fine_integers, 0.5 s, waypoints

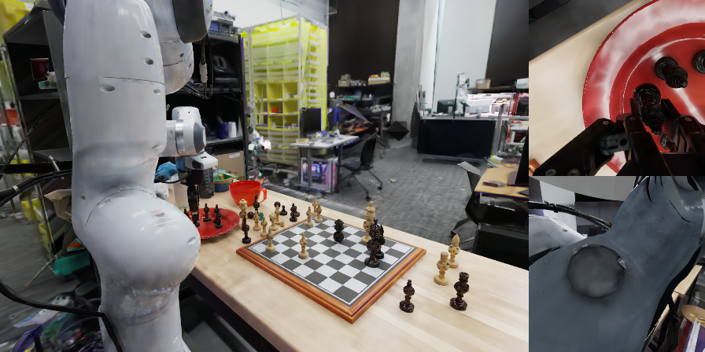R 301 399 72, -1 1 -100, 49 87 0, 21. Camera -100 -405 431, 64 73 -26, 75 -66 -3
30142,39940,7166,-7990,-30274,-102,2127

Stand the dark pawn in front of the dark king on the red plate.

31028,40202,7448,-8183,-30340,-55,4
